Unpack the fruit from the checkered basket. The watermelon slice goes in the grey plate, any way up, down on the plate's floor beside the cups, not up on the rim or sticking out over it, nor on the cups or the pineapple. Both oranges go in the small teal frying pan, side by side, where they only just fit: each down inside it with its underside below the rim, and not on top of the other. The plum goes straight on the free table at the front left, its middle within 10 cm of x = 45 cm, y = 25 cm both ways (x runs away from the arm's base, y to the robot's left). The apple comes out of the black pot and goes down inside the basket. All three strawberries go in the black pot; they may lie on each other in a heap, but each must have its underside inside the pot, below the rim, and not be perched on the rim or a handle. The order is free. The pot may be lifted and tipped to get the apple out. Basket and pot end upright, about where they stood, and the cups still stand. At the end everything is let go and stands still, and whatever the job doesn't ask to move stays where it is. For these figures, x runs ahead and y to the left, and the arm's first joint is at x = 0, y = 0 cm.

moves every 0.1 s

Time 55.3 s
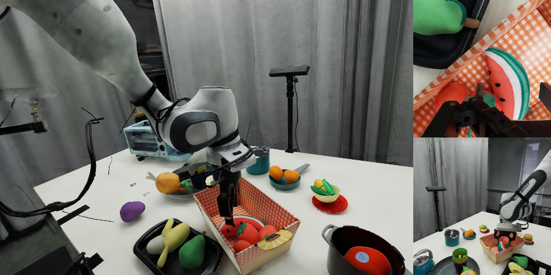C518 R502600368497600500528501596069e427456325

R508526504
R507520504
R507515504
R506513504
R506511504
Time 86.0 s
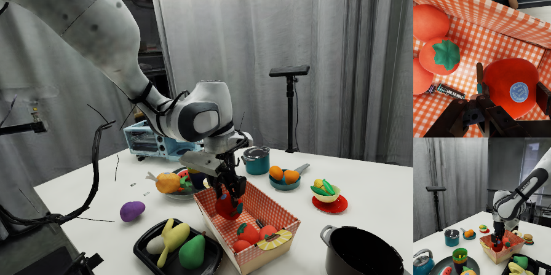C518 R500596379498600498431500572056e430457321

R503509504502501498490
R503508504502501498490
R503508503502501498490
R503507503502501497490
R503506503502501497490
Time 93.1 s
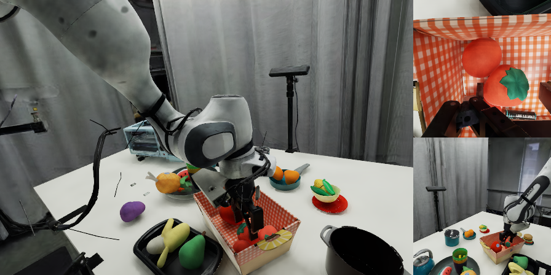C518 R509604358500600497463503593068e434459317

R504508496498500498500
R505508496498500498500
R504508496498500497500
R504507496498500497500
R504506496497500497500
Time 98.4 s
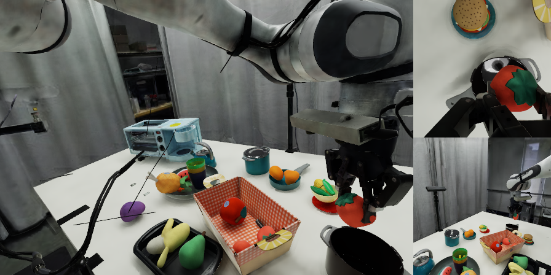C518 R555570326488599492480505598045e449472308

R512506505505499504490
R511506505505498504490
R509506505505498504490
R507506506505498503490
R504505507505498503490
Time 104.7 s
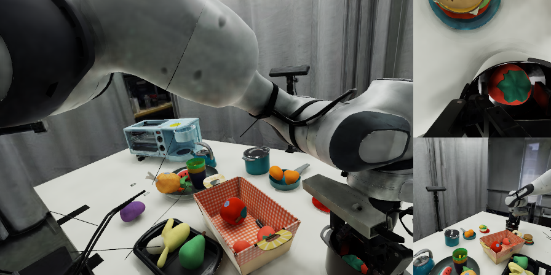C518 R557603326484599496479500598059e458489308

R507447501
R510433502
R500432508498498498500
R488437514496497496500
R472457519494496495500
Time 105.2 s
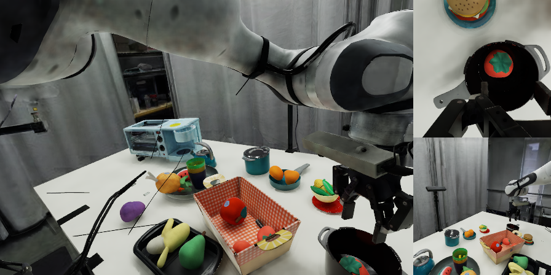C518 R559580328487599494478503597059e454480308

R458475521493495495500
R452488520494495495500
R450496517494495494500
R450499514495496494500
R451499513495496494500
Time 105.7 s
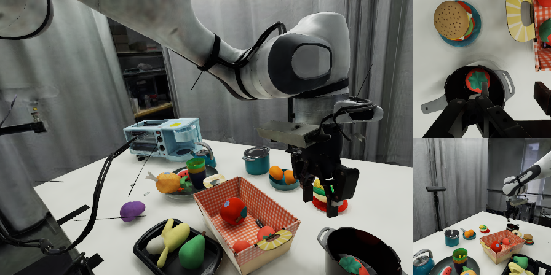C518 R544576338493599485472513595059e442465313

R452499513495496493505
R452500514495495493505
R454500514496495493500
R455501514496496493500
R456502514496496493500
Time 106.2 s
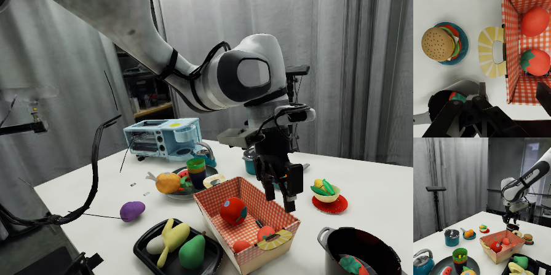C518 R528577344499597477468521592063e432456315

R458503514496496493500
R458505515496496493500
R460506515496496493500
R463505514497496493500
R474503510498497494500
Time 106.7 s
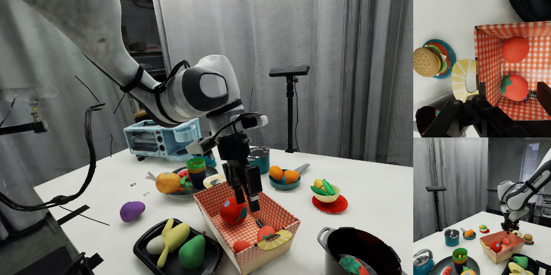C518 R511580351507595470465531588063e423451317

R480504507499497495500
R485505505500498495500
R488506505500498496500
R490506505500498496500
R493504506500498497500
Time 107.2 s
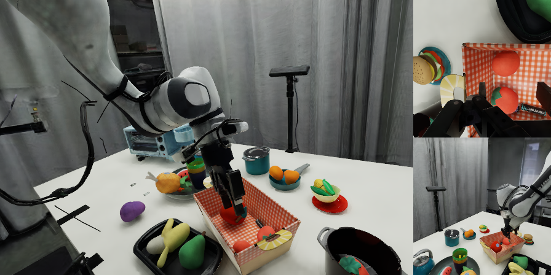C518 R503583353512593466464536586063e419449318

R495502506500498497500
R497501506501499497500
R497501506501499497500
R497502505501499497500
R498501505
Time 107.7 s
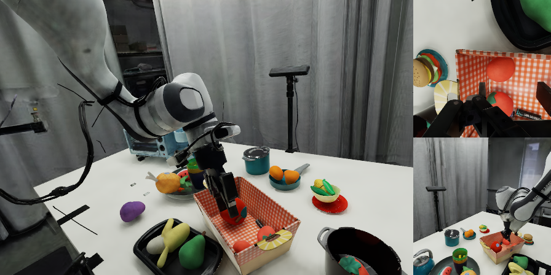C518 R499585354514592465463538585063e418449319

R501500504
R503498504
R505497504
R505496504
R505496503
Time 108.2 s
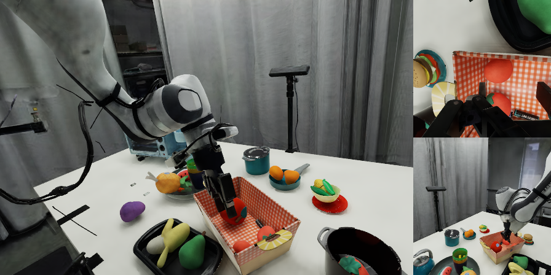C518 R499586354515592465463538585063e418449319

R505497502
R503498501
R502500500
hold
hold
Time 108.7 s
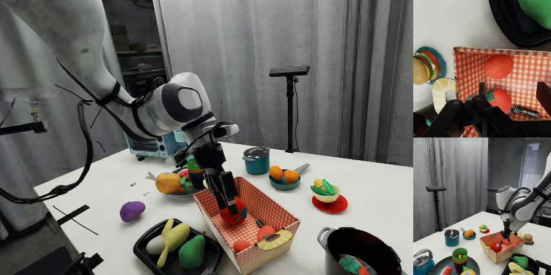C518 R500585355516593466464537585063e418449319

hold
R502509497
R504518494499499501500
R506529490499499502505
R508539489499499502505
R509544489
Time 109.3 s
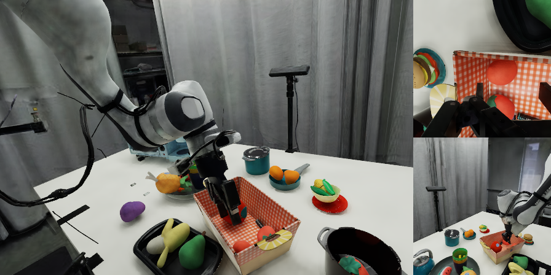C518 R500589352516593466462538584069e420450320

R510543490
R509538491
R509529494
R510523496
R511519498
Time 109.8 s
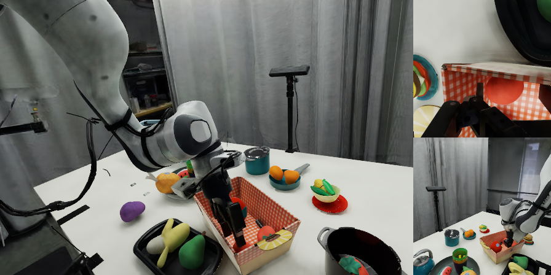C518 R501602348515593465461538584069e426455323

R511517499
R511516499
R510514500
R510514500
R510514499
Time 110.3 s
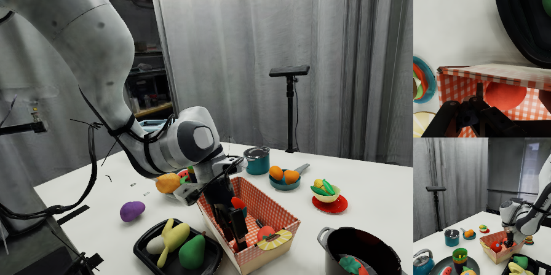C518 R502605347515593466461538584069e428456324

R510513499
R509512499
R509511500
R509510501
R509508501
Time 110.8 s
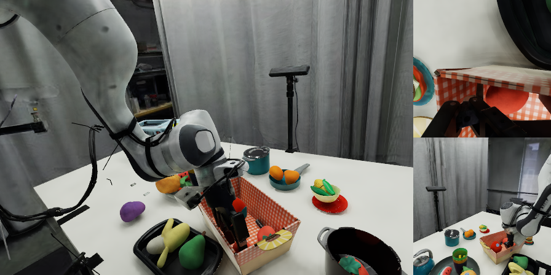C518 R502607346515593465461538584069e429457324

R509508502
R508507501
R508507501
R507507501
R505505502500501500460
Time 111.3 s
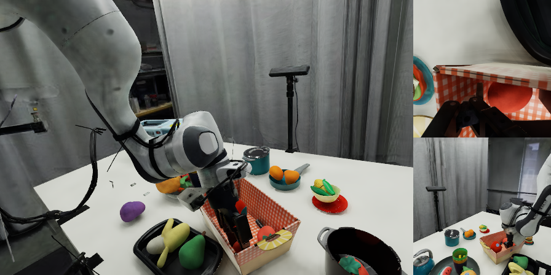C518 R504608346515592465462538584067e431459324

R502503502500500500460
R500500503500500500460
R498499502500500500460
R498498501500500500460
R497498501500500501460
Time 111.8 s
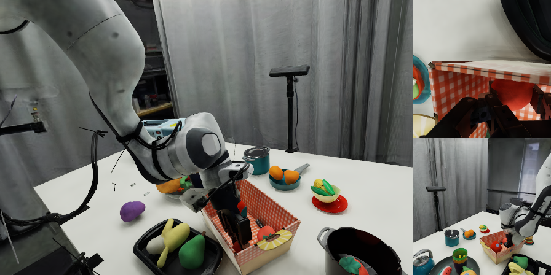C518 R505609347516593465462538584042e432460325

R497498500500500501460
R498498499500500501460
R498498499
R498498499
R498498499
R498498499
R498498499
R498498499
R498498499
R498499499
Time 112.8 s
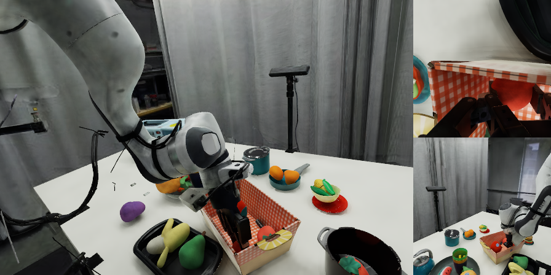C518 R504609347515593466462538584041e432460324

R498499499
R498499498
R499500498
R499500498
R504479501
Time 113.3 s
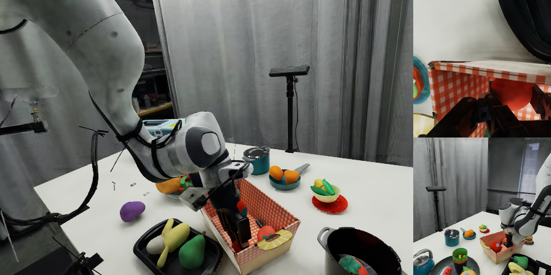C518 R504608347515593466462537584041e431459324

R509458504
R514438507
R518427509
R519424510
R518426510
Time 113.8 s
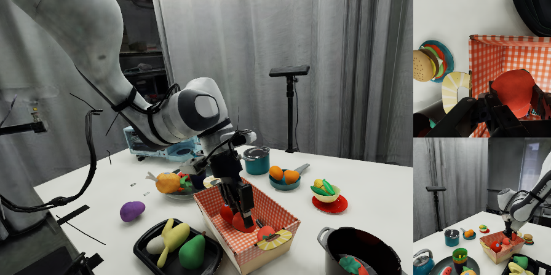C518 R508589349514593465462537584041e424452319

R527435504504501500490
R537444499507503501490
R546461491508504502490
R551476486508504503490
R551487486508504503490
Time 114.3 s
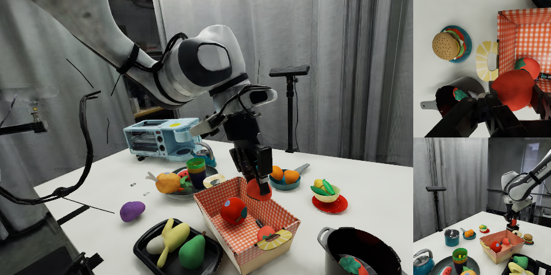C518 R520566346511596473464529589041e419448313

R552496487507504503490
R554502488507504503490
R555505489507504502490
R556507488507504502490
R557509486507504502490
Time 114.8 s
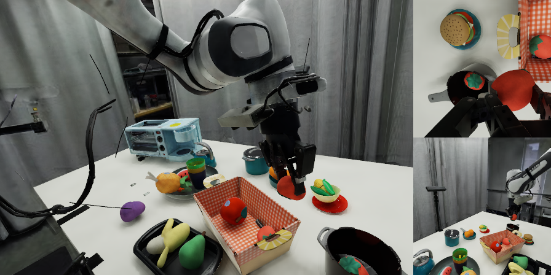C518 R535564339507598483467518593041e427452311

R557509486507504503490
R558511485507504503490
R557513485507504503490
R555515487506504502490
R545514491505503501490
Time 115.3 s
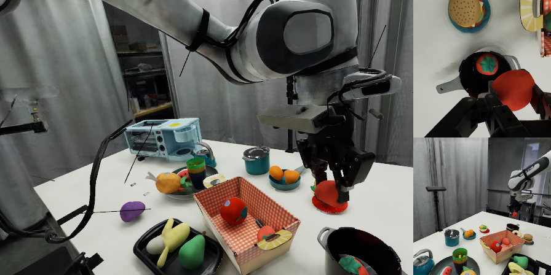C518 R549564332502600491471509595041e437459309

R539517494504502501490
R533517496504502501490
R530517497503502501490
R528516496503502501490
R525515496502502501490
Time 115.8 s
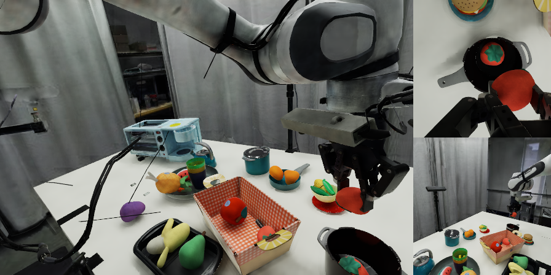C518 R557568329501600497473503596041e444466307

R523515497
R521514497501502500490
R520514498
R519513497502502500490
R518512497
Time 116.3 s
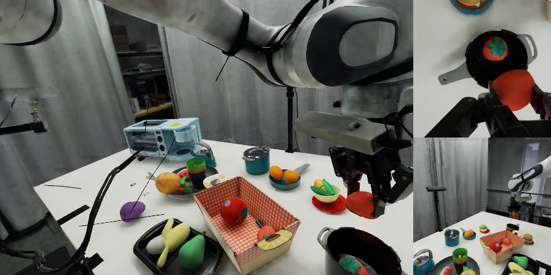C518 R561570328500600499474501597041e448470306

R516511497
R513510498
R511509500
R510509500
R509509500
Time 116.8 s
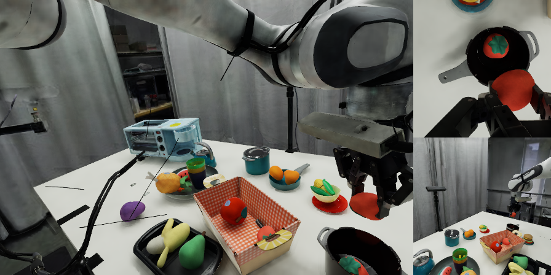C518 R563570328499600500474500597041e449471306

R509509499
R508508499
R507506499
R504503499
R502500499
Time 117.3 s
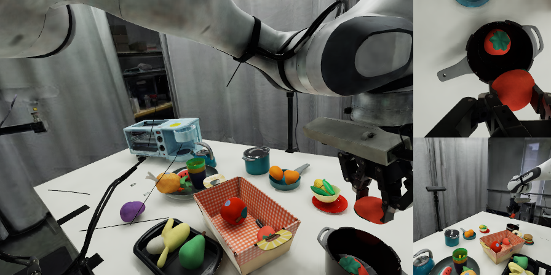C518 R565573328500600501475499597041e451474306

R500498499
R499498499
R499498499
R498499498
R498500498
R498500499
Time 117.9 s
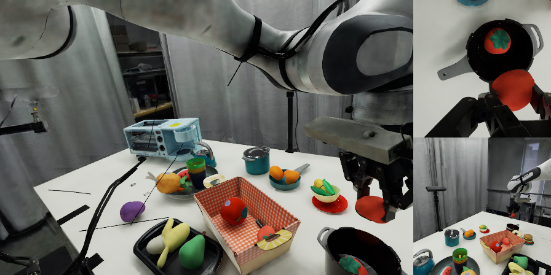C518 R565573328500600501475499597041e451474306

R498500499
R498500498
R498500499
R498510498
R498519499
R498531499
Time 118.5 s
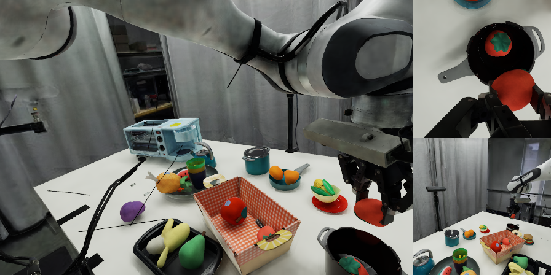C518 R564575327499600500475500597041e451475306

R500541499
R503545500
R505543500
R506537500
R506527500
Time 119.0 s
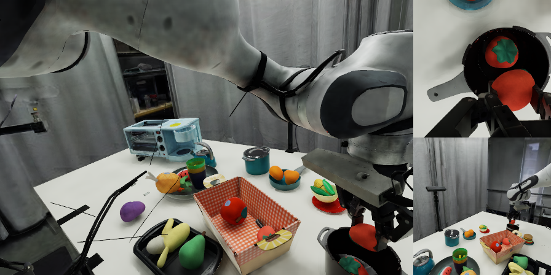C518 R563589327497600500475500597041e454480306

R507521500
R507517500
R507515500
R507514500
R507512500
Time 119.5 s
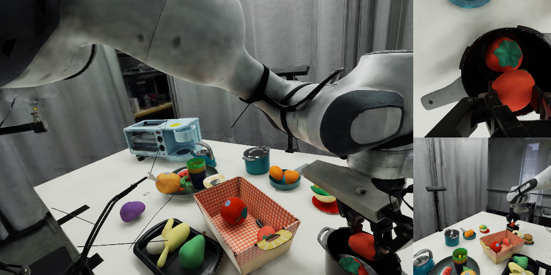C518 R563594327497600500475500597041e455482306

R507511500
R507512500
R507511500
R507510500
R507509500
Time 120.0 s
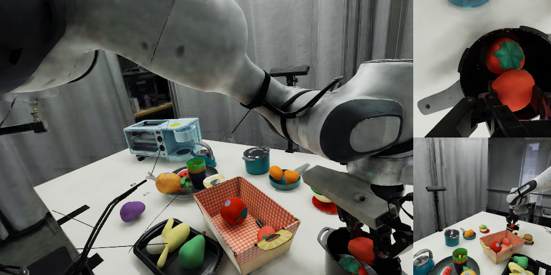C518 R563597327497600500475500597041e456483306

R507507500
R507505500
R507504500
R507504500
R506504500500500498516
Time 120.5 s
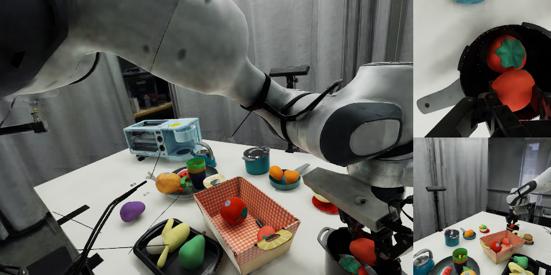C518 R564598327499600500475500597041e456484306

R504503500500500499516
R502501500500500499516
R502499500500500500511
hold
hold
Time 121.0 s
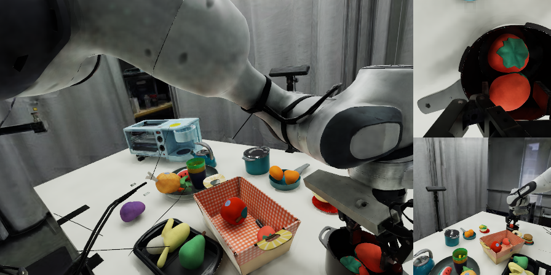C518 R565598327500600500475500597057e456484306

hold
hold
hold
hold
hold
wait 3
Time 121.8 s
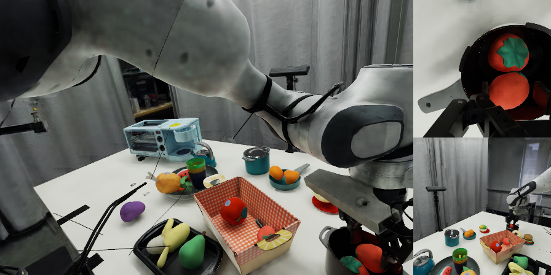C518 R565598327500600500475500597057e457485306

hold
R499484500
R499469500500499500500
R495448502497492497500
R490432504495484495500
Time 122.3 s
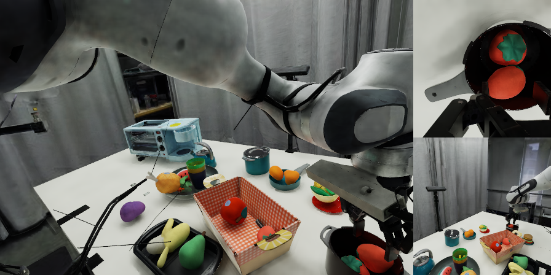C518 R567591327501600498472502596057e455481307

R473429512493478494500
R455434517492475494500
R442453520492475494500
R437470521493477494500
R437484519495479494500
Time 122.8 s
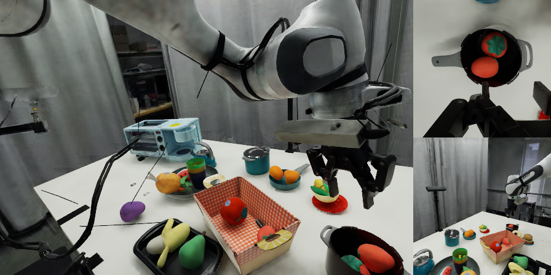C518 R557571335511599489449515585057e443465310

R438494518495479495505
R439499518496479495505
R441501518496480494500
R442504519496480494500
R442506519496480494500
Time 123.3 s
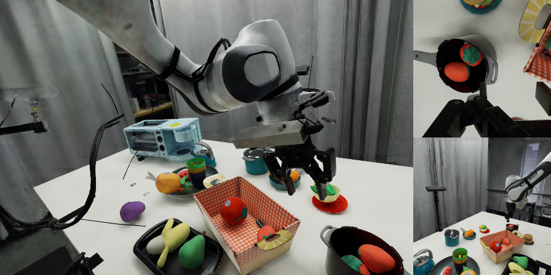C518 R541572344519597485432524570062e431455312

R443507520496480494500
R444509520497481493500
R446511520497482493500
R449511518497483494500
R459508513499487495500
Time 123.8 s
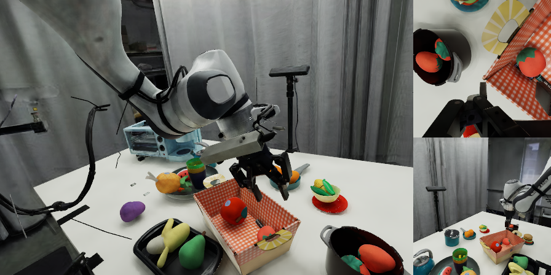C518 R526578352528594483420533551062e424450313

R466508510499489496500
R473508506500490496500
R476508505500491496500
R478508506501492497500
R480506506501493497500
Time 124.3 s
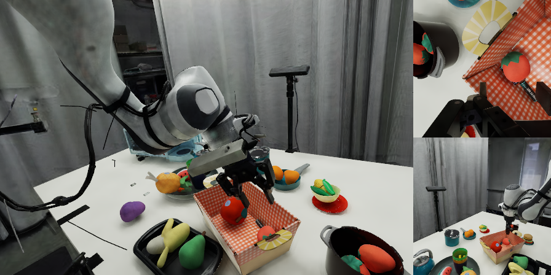C518 R519583355534593483417538540062e423450315

R482504506501494498500
R483504506502494498500
R483504506502495498500
R484505506502495498500
R484505505502495499500
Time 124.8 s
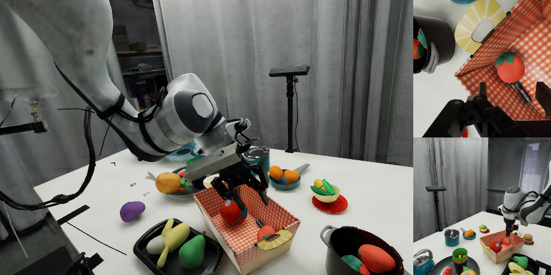C518 R517585356536592483416540535062e422450315

R486503505502496499500
R488502504503497500500
R489501504503498500500
R490501503503498500500
R490501503503498500500
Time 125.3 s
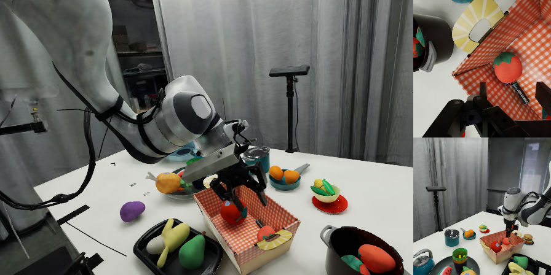C518 R516585357537591483415541534062e422450316

R490501503503498500500
R490500502
R493498501
R496496500
R498495499
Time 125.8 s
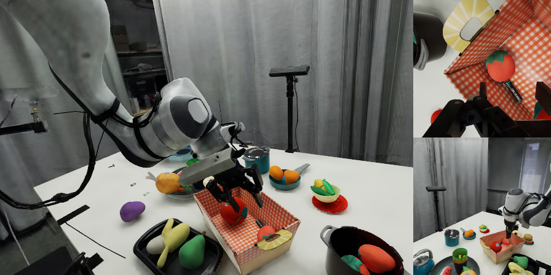C518 R514586358537592486415540534062e422449315

R499496499
R500498499
hold
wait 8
R504510499500499502500
R508519497501498505500
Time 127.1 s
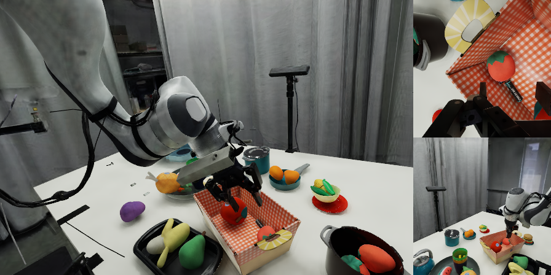C518 R513586357537592486415540534062e421449315

R512530496502497507500
R518537496503496509500
R520541499503496507500
R520540502502497505500
R517536506502498503500
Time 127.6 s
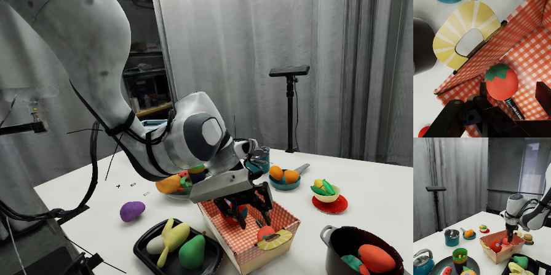C518 R516597353531594487411533532062e430455316

R514527507502498502500
R514522506
R514517504
R513514503
R512513502
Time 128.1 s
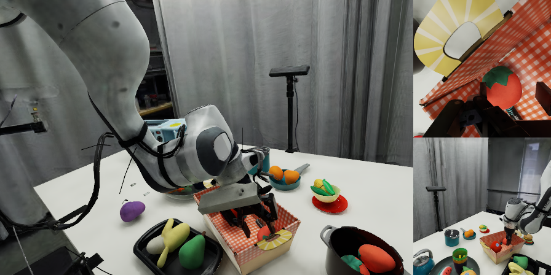C518 R519604354529595488411531532062e435460318

R510510503
R510510503
R509510504
R509509504
R508508504
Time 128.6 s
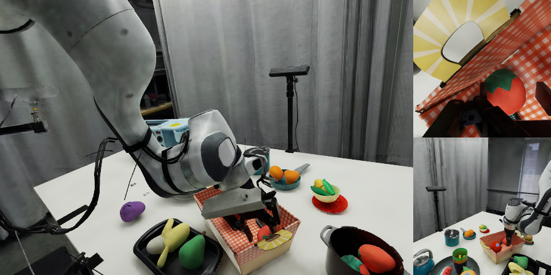C518 R520607353529595489410531531062e437462318

R508507504
R507505504
R507504504
R506503504
R506503505
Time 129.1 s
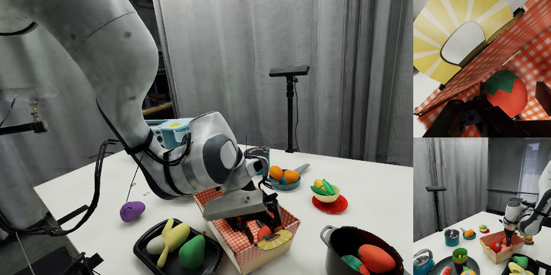C518 R520608353529595489410531531062e438462318

R506503505
R505503504
R504502503500500499460
R502501501500500500460
R501500500500500500460
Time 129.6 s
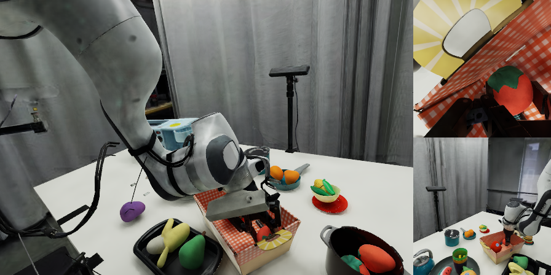C518 R522609354530595489410532531044e439464319

R500499500500500500460
R499499499500500500460
R499499499500500500461
R499499499500500500461
R498478501
R496458502
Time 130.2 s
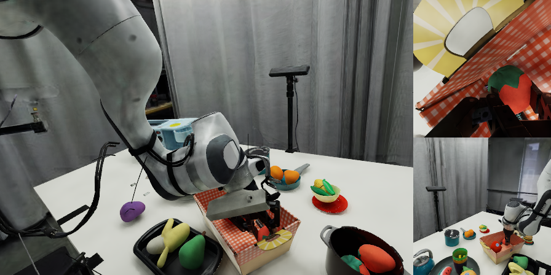C518 R522609354530595489410532531039e439464319

R495438502
R490425500
R488420495499503503490
R486421490500505505490
R497432479502509509490
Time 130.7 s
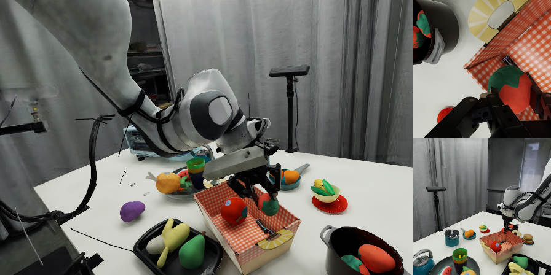C518 R525583357531595490413532536039e428453313

R509443469503512511490
R520461464504513511490
R527475466504512511490
R527486472505510510490
R528493477505510510490
